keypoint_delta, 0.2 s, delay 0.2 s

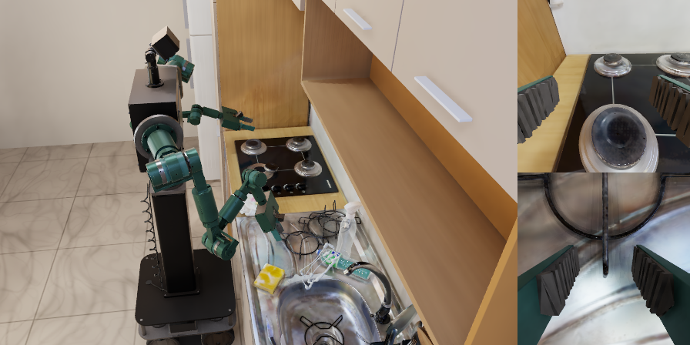R 82 1239 1374, 40 91 -7, -17 0 -99, 46. L -42 1139 2109, 91 38 14, 15 1 -99, 80. Camera 1273, 0 56 83, 100 0 0

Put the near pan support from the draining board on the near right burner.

R499503500493501454509501544 L500500500500500500500500500
